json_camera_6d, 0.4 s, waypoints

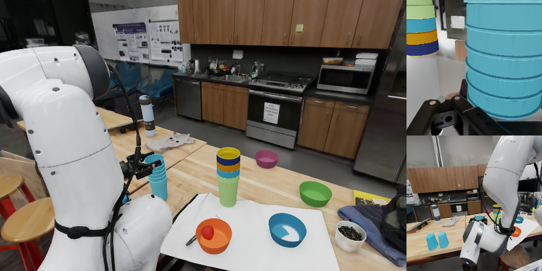R -182 88 871, 85 -33 40, -51 -36 78, 75. Camera 653, -4 -90 -43
{"arm": {"position": [-0.182, 0.088, 0.871], "rotation": [0.111, 0.876, 0.470, -0.507, -0.357, 0.785], "gripper": 0.075}}

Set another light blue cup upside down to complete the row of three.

{"arm": {"position": [-0.182, 0.059, 0.851], "rotation": [0.112, 0.876, 0.470, -0.506, -0.357, 0.785], "gripper": 0.039}}
